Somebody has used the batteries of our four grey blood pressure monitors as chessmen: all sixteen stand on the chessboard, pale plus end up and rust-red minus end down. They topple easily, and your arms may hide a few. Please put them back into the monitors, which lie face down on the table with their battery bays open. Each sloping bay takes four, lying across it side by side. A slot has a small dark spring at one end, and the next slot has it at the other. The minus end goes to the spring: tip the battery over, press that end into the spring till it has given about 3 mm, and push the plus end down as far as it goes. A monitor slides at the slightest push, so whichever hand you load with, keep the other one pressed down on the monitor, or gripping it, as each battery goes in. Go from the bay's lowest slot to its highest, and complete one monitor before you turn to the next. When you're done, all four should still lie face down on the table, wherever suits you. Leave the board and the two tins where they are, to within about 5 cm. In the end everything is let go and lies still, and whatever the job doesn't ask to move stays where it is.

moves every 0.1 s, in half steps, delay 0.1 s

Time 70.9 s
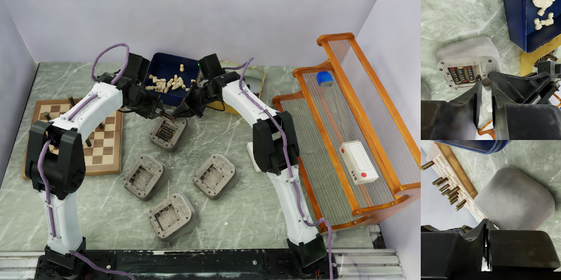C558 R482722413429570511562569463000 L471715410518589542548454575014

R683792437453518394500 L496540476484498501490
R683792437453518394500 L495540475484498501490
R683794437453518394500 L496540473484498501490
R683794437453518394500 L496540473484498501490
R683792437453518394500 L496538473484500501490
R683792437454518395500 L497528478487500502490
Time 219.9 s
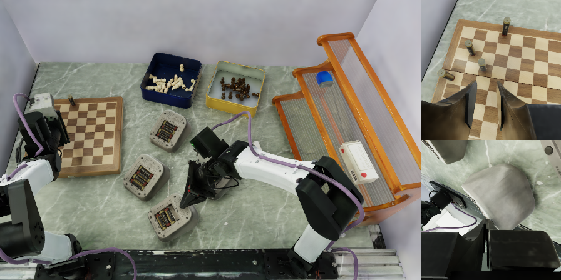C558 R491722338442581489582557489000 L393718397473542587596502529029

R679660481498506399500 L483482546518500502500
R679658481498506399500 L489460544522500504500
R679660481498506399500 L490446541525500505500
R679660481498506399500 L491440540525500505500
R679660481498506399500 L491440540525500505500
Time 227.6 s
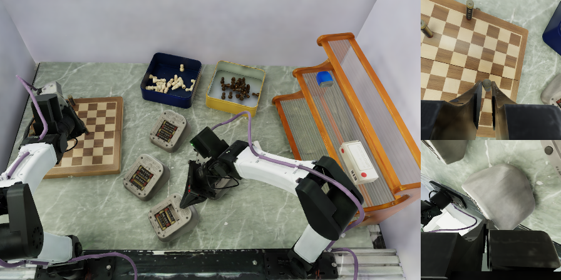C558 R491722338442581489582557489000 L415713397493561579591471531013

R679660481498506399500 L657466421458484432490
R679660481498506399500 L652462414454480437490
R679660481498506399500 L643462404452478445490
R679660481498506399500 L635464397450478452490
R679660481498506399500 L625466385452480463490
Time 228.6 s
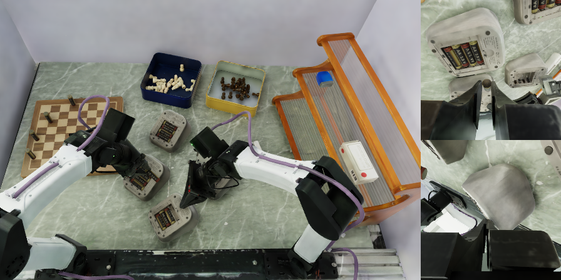C558 R491722338442581489582557489000 L467714358525591534570459559014

R679660481498506399500 L567480396499530488490
R679660481498506399500 L556498408504530488490
R679660481498506399500 L533526436498520494490
R679660481498506399500 L519542465496510498490
R679660481498506399500 L512536489496502498490
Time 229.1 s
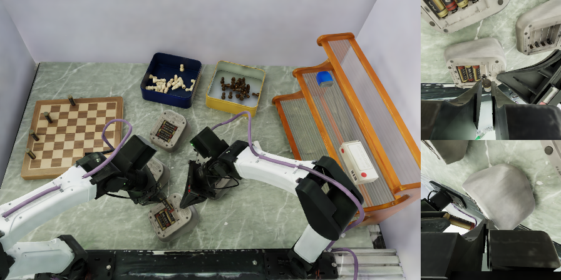C558 R491722338442581489582557489000 L477715340533591526579459545013

R679660481498506399500 L508528494496500501490
R679660481497506397500 L510510500
R679660481498506399500 L511496502
R679660481498506399500 L510492500
R679660481498506399500 L509492499
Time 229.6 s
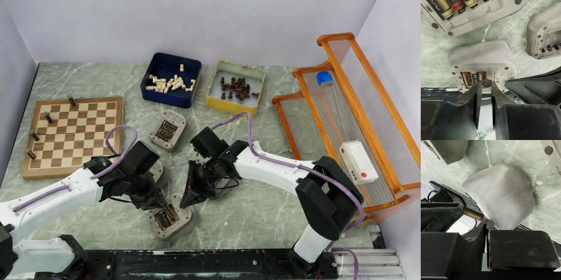C558 R491722338442581489582557489000 L477721339531592523580461546014

R679660481498506399500 L507492500
R679660481498506399500 L507492500
R679660481498506399500 L506492501
R679660481498506399500 L506494501
R679660481498506399500 L506494501
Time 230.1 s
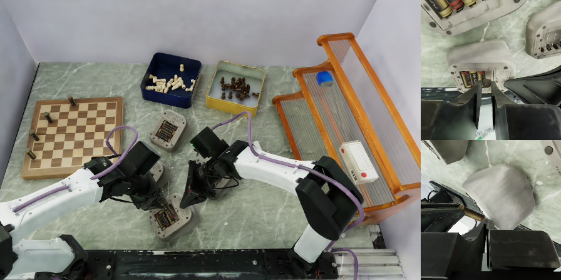C558 R491722338442581489582557489000 L478721339531592523580461546014

R679660481498506399500 L506494501
R679660481498506399500 L503494501
R679660481498506399500 L503494501
R679660481498506399500 L501494502
R679660481498506399500 L501494502
R679660481498506399500 L501494502
R679660481498506399500 L501494502
R679660481498506399500 L501494502
R679660481498506399500 L501496502
R679660481498506399500 L501496502
R679660481498506399500 L501496502
R679660481498506399500 L501496502
R679660481498506399500 L501496502
R679660481498506399500
R679660481498506399500 L505502504
R679660481498506399500 L509506506
R679660481498506399500 L509514506497500499490
R679660481498506399500 L512520506
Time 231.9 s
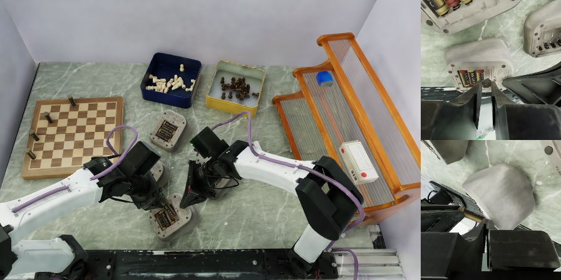C558 R491722338442581489582557489000 L478720339533592524579460546014

R679660481498506399500 L511528505492500503490
R679660481498506399500 L509530503491500504490
R679660481498506399500 L506528501492498506490
R679660481498506399500 L506522501493498505490
R679660481498506399500 L506514501
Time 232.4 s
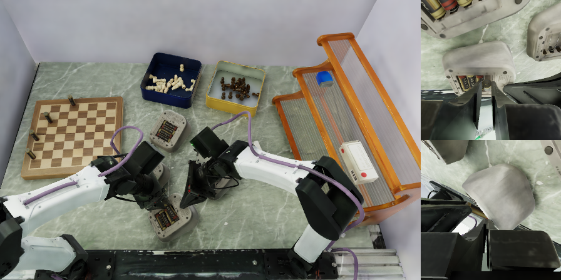C558 R491722338442581489582557489000 L480723339531593520580463547014

R679660481498506399500 L504512502
R679660481498506399500 L504510502
R679660481498506399500 L503510501
R679660481498506399500 L503510501
R679660481498506399500 L503510501
R679660481498506399500 L503510501
R679660481498506399500 L503506501
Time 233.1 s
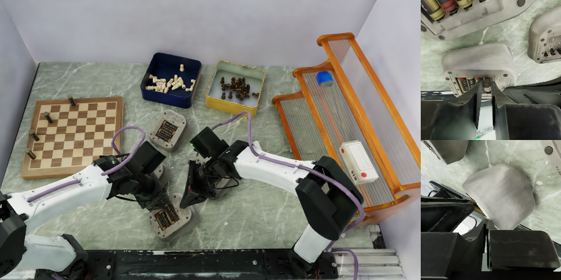C558 R491722338442581489582557489000 L480724339530593520580464548014

R679660481498506399500
R679660481498506399500
R679660481498506399500
R679660481498506399500 L499502498505500497490
R679660481498506399500 L501506497511502495490
R679660481498506399500 L501510487507504495490
R679660481498506399500 L499516477502504496490
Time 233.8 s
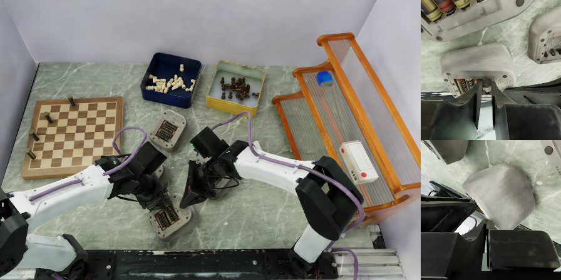C558 R491722338442581489582557489000 L481725339531593520580463547014

R679660481498506399500 L499518460489508495490
R679660481498506399500 L499522442479512495490
R679660481498506399500 L497526439471516493490
R679660481498506399500 L495530436465518492490
R679660481498506399500 L493536444463518492490
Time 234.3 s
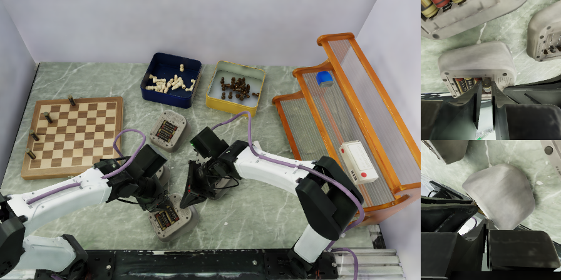C558 R491722338442581489582557489000 L481725338533592521580461546014

R679660481498506399500 L489542456464518493490
R679660481498506399500 L490538454468516496490
R679660481498506399500 L490534454474516498490
R679660481498506399500 L489532452478514500490
R679660481498506399500 L489532452480512502490
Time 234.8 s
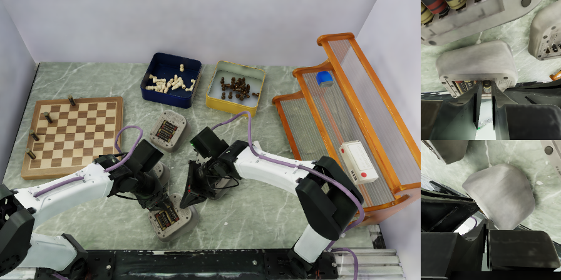C558 R491722338442581489582557489000 L481726339538592513579461547014

R679660481498506399500 L489532452480512502490
R679658481498506399500 L489532452480512502490
R679660481498506399500 L489532452480512502490
R679660481498506399500 L489532452480512502490
R679660481498506399500 L495516475490506500490
R679660481498506399500 L503498498500500500490
R679660481498506399500 L502500496500500500514
R679660481498506399500 L502500496500500500508
R679660481498506399500 L502500496500500500507
R679660481498506399500
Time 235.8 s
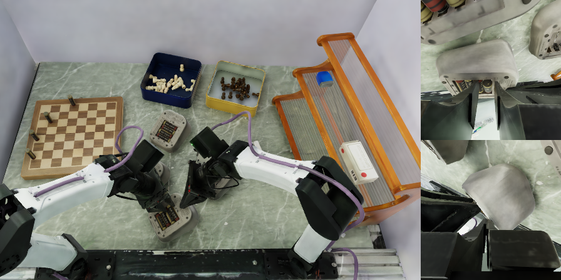C558 R491722338442581489582557489000 L482726338537592513580461547022

R679660481498506399500
R679660481498506399500
R679660481498506399500
R679658481498506399500 L503474491505500494500
R679660481498506399500 L506448481511500488500
R679660481498506399500 L506444484513500486500
R679660481498506399500 L501454487510500490500
R679658481498506399500 L493488493
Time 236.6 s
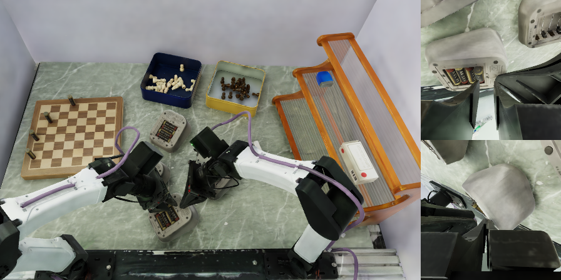C558 R491722338442581489582557489000 L484719337544588518577453543021

R679660481498506399500 L487510492495498506500
R679660481498506399500 L487520492492500510486
R679660481498506399500 L486530490489500512486
R679660481498506399500 L485544489485500517491
R679660481497506397500 L482552488482500520500
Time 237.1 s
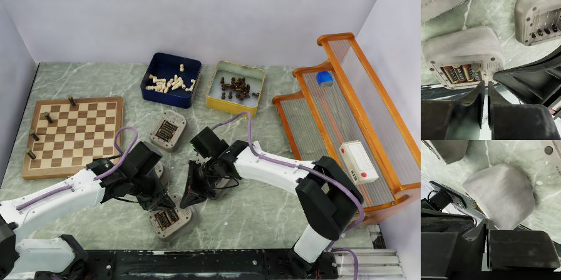C558 R491722338442581489582557489000 L484720337543588517577454544005

R679660481498506399500 L481554486482500520500
R679660481498506399500 L481550486484500519500
R679660481498506399500 L478544496492498520500
R679660481498506399500 L473546507499496520500
R679660481498506399500 L473542507501496519500
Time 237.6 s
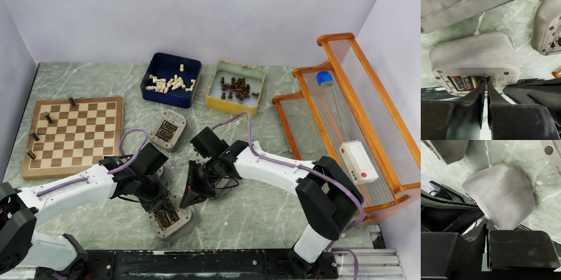C558 R491722338442581489582557489000 L484726336538592509580463548005

R679660481498506399500 L473540507503496518500
R679660481497506397500 L473540507503496518500
R679660481498506399500 L473540507503496518500
R679660481498506399500 L473540507503496518500
R679660481498506399500 L473540507503496518500
R679660481498506399500 L473540507503496518500
R679660481498506399500 L473540507503496518500
R650644484499506413500 L478504496500498510500
R620628487499506428500 L481468486498502504500
R585596493499504450500 L480430521511502498500
R549564498500504468500 L480392555523502491500
R526542499497502482500 L475400619544504489524
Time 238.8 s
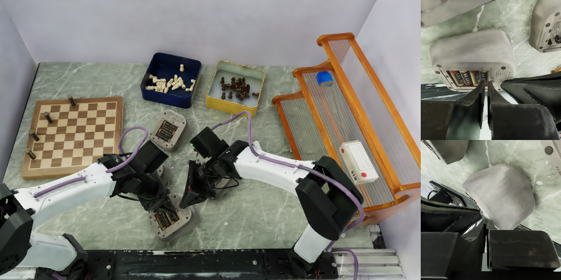C558 R491722338442581489582557489000 L485719338540591513578458546005

R506520498497502495500 L463430664557504495524
R518506490496496491500 L441472679562508506518
R528492481495490486500 L434490689570512513500
R554462497512448489500 L419488689578514521500
R576432518530410494500 L409476692588516529500
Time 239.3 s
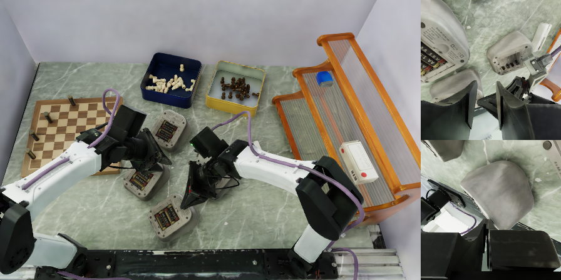C558 R493721337445582486583555491000 L477711366543582539576444533028

R593428567542386508500 L393466686592514538500
R606452594543376514500 L379462681593512547500
R614488601534396511500 L362464666590508557500
R610500606528416512500 L350470652585504563500
R594496605523446516500 L338480631575498570500
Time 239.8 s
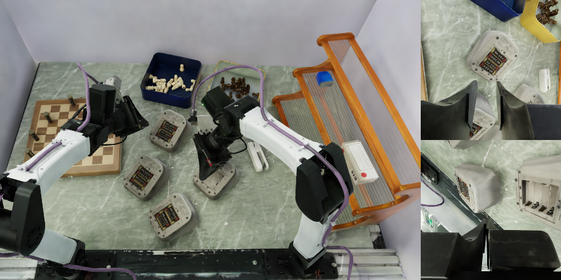C558 R506709356450584482571552547000 L458706398531561573587451504028

R578492599520472515500 L330492613564492572500
R561500567511490512500 L326504593549484571500
R547510547503500508500 L322506579541480566500
R529520517495500503500 L325522560525476553500
R513526498489498502500 L327538542512472543500
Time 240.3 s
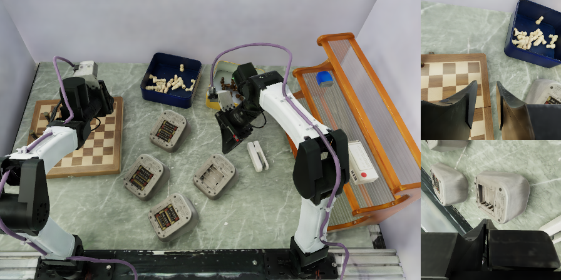C558 R521708374447584487562549561000 L428706418507541591599485500028

R503524491489498502500 L337528535508470529500
R499520488489498502500 L346508538509472520500
R499520488489498502500 L378500538510478515500
R499516491491498504500 L406496540512482511500
R499516491491498504500 L444506529508490509500
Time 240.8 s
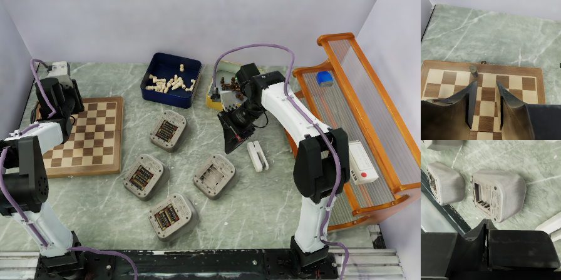C558 R522709374447584487562549561000 L402714425486539591599497516028

R499516491491498504500 L467520516503494508500
R500516493491500501500 L475510510502496506500
R501512494494500502500 L476494507505496507500
R501504497 L476484507506496508500
L476482507506496508500
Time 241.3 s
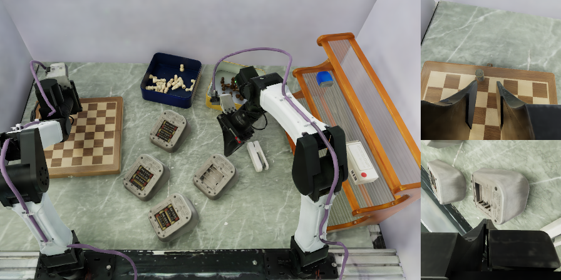C558 R522711373446583483561552560000 L399718427485540590598497518028

R501496502 L476482507506496508500
L476484507506496508500
L479486505505496507500
L484492501503498505500
L491496501
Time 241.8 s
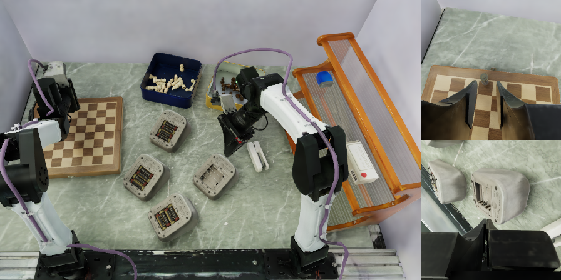C558 R522711373446582483561553559000 L397716428483538591598499519028

hold
hold
L502502499
L502502499
L502504499
L502502499
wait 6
L501508504502500499500
L500514510504500499500
L499526516
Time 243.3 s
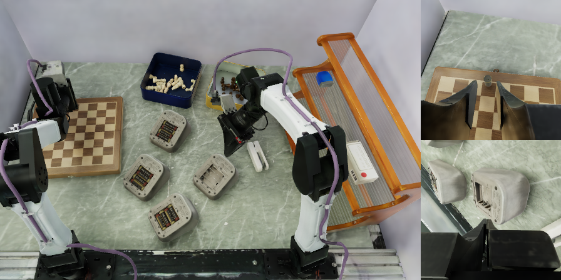C558 R522711373446582483561553559000 L396716428482537591598500520028

L498532518
L497526514
L500516510
L501500509
L500492507506500501500
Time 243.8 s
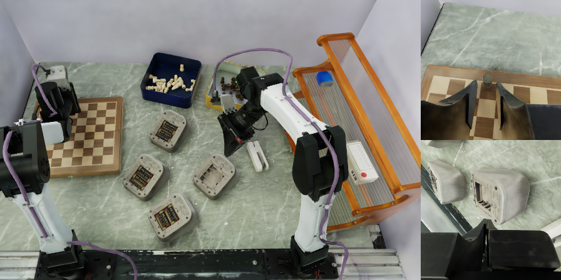C558 R522711373446582483561553559000 L395723430482537591598500520028

L501494504
L502496503
L502496503
L501498502
L501498502
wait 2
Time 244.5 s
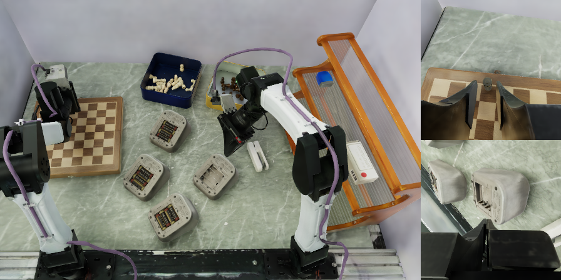C558 R522711373446582483561553559000 L395722431481535592598500520028

hold
hold
L502502499500500500471
L503500501500500500471
L503500501500500500482
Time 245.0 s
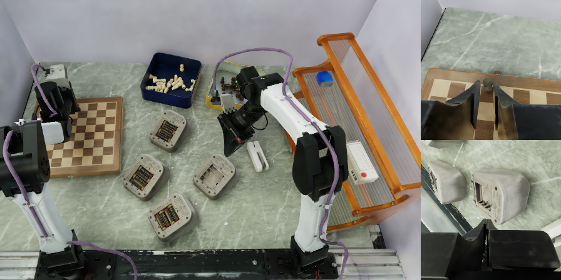C558 R522711373446582483561553559000 L395722431481535592598500520016

L503502501500500500487
L503500501500500500487
L504502499500500500487
R500502500489516495500 L504492495494500499490
R500504500478532493500 L502480489491500497490
R500512500463554489500 L511448480481506504490
R500522500452570487500 L524414471472510509490
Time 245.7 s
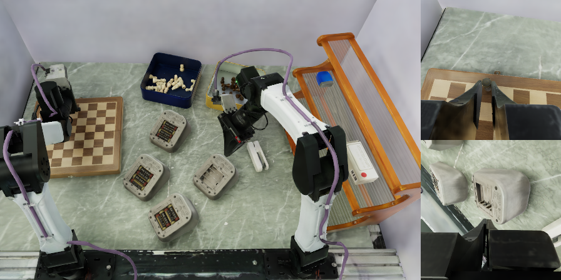C558 R522711373446582483565554554000 L395722431481537591598500520013

R500536500447576486500 L579416463462530522490
R499552498445576484500 L626430457457546532490
R498562497452564487500 L668470445449564542490
R496566501462552490500 L682512430440572546490
R497566502473534492500 L669524415437576553490
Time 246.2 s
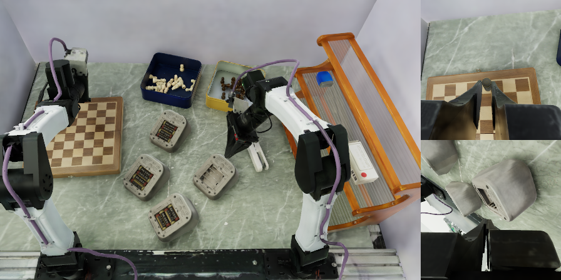C558 R523714373445582484582556511000 L414709429495550587599516497013

R496566505482522495500 L654512410442578557490
R498560504486514497500 L647502406447584561490
R498558501489508498500 L644504398448588562490
R500552500489506498500 L637514388449592564490
R501552497491506497500 L630526381449596564490
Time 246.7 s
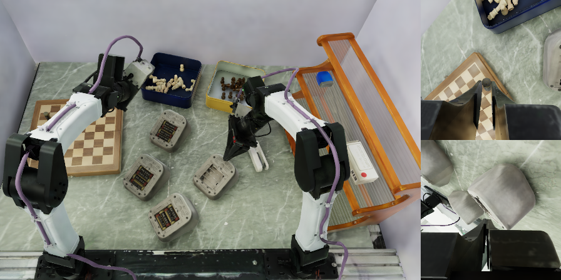C558 R522719374445582485583556500000 L449707418516571568574537444013

R506560498491504494500 L618530372449598564490
R513568498492504488500 L610526368453598562490
R526580506496502481500 L607518363458600558490
R540594512500502471500 L604514358461600556490
R557616516502500460500 L599514351466598553490
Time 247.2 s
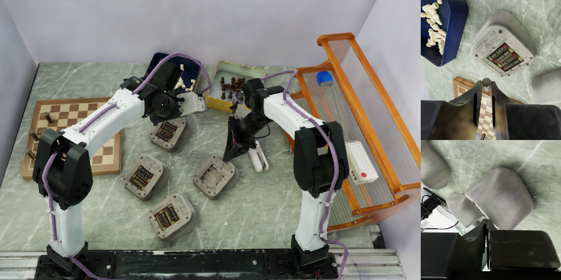C558 R522721374445582486583555499000 L482708399523590538508537407013

R575636524506498449500 L592512349470596548490
R590650528510496440500 L587514345475588541490
R603664533511496432500 L588510347481582535490
R602662532511496432500 L581512349487570526490
R602662532511496434500 L575514351491562518490
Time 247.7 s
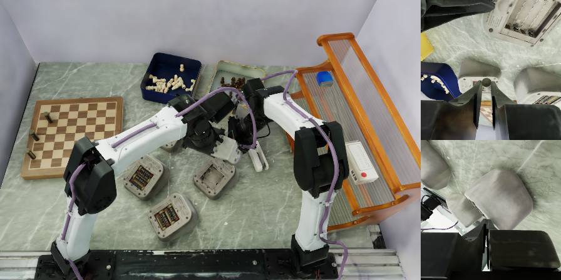C558 R522721374445582486583555499000 L505709376521596520457528414013

R602662532511496434500 L552522364492550513490
R602662532511496434500 L534530377494540512490
R602662532511496434500 L504548417490524514490
R602662532511496434500 L487552453490514514490
R602662532511496434500 L478540482492506513490
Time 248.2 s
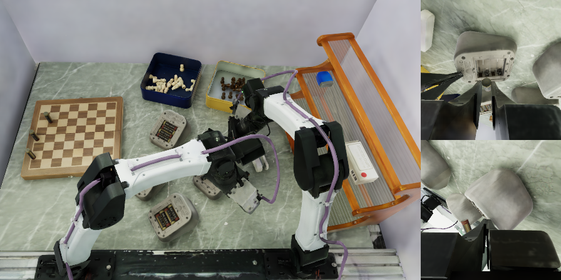C558 R522721374445582486583555499000 L518715354521597513433524430013

R602662532511496434500 L473540489492502513490
R602662532511496434500 L472534488492502513490
R602662532511496434500 L469530487492502513490
R602662532511496434500 L468524486492502513490
R602662532511496434500 L469520487492502513490
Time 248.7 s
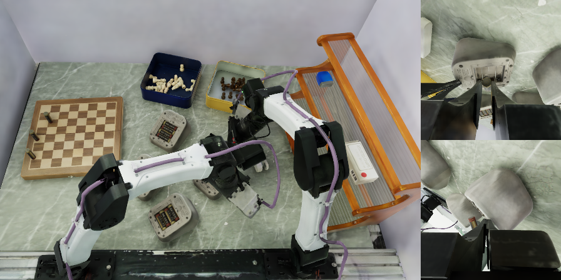C558 R522721374445582486583555499000 L519718354521597513432524431013

R602662532511496434500 L468520486492502513490
R602662532511496434500 L468518486492502513490
R602662532511496434500 L469516487492502513490
R602662532511496434500 L476510490492500510490
R602662532511496434500 L483504493495500506490
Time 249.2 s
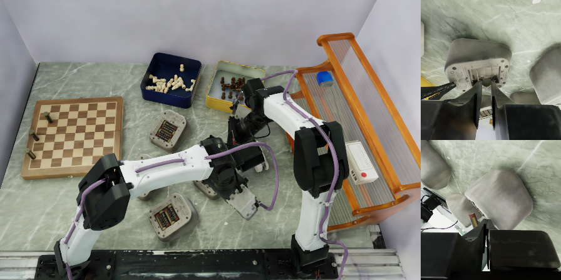C558 R522721374445582486583555499000 L517720353517598511431520431013

R602662532511496434500 L488504494496500505490
R602662532511496434500 L494502495
R602662532511496434500 L498500497
R602662532511496434500
R602662532511496434500
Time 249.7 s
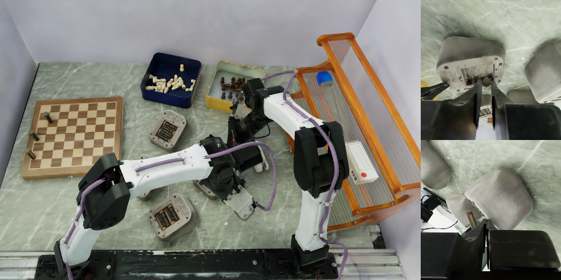C558 R522721374445582486583555499000 L515720352515598509430517430013

R602662532511496434500
R602662532511496434500
R602662532511496434500 L503506501
R602662532512496433500 L501512502499500503490
R602662532511496434500 L504518502
R600662533512496433500 L505522504
R600660533512496433500 L505524504499500503490
R600660533512496433500 L506524505499500503490
R600660533512496433500 L506526505501500504490
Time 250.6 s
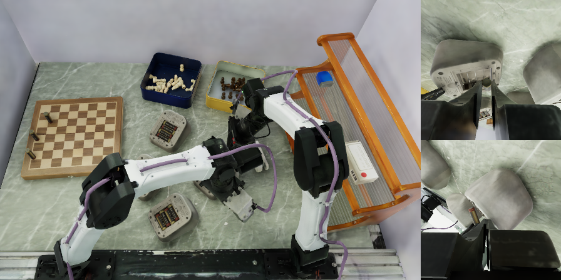C558 R522721374445582486583555499000 L515724352512599508430514430013

R600660533512496433500 L506528505
R600660533512496433500 L507522507
R600660533512496433500 L506518505501500502490
R600660533512496433500 L503514505
R600660533512496433500 L503512505
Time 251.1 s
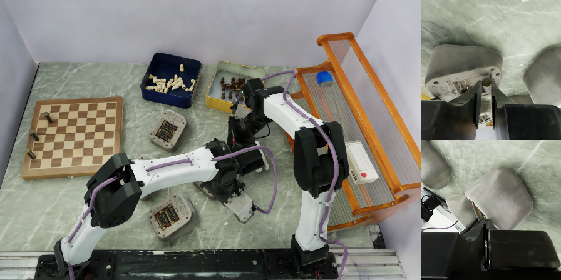C558 R522721374445582486583555499000 L515728352510599507429512431014

R600660533512496433500 L502508503
R600660533512496433500 L502504503
R600660533512496433500 L502504503
R600660533512496433500 L502504503
R600660533512496433500
